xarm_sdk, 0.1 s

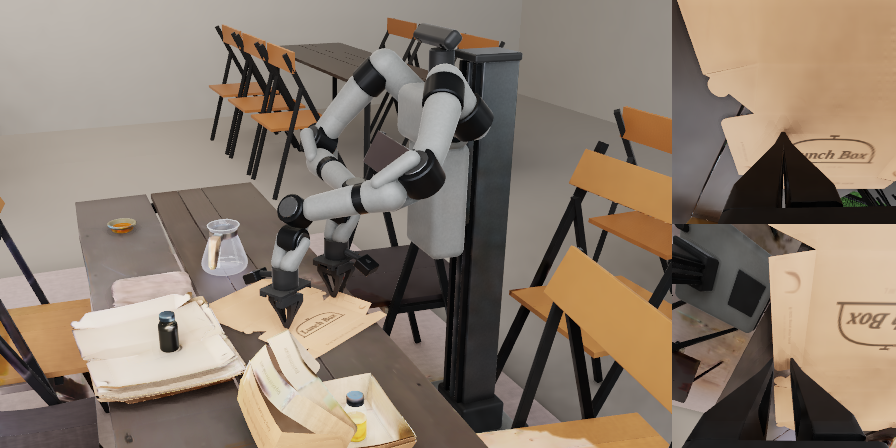R 281 83 22, 0 0 -100, 85 53 0, 19. L 436 191 17, 0 1 -100, -84 -54 0, 0. Camera 871 1701 821, -32 -88 -34, -94 34 0
right.set_servo_cartesian([280.7, 82.5, 22.3, 179.8, 0.1, 122.0])
right.set_gripper_position(177)
left.set_servo_cartesian([436.3, 190.8, 16.9, -179.7, 0.4, -57.6])
left.set_gripper_position(0)

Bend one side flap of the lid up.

right.set_servo_cartesian([280.3, 84.8, 24.6, 180.2, -0.4, 122.2])
right.set_gripper_position(171)
left.set_servo_cartesian([434.2, 187.9, 9.0, -180.1, 0.4, -57.7])
